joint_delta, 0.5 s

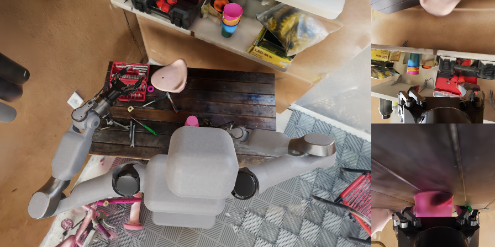R joints -150 -24 72 124 -122 -13 1, 334 -14 25, 31 84 -44, -94 35 0, 87. L joints 119 -23 -96 -129 89 -13 -19, 452 248 375, 80 -59 0, 59 80 -11, 87. Camera -26 0 1171, 30 2 -95, 7 -100 0

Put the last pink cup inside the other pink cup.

R499500501498500496501482 L500500500500500500500501
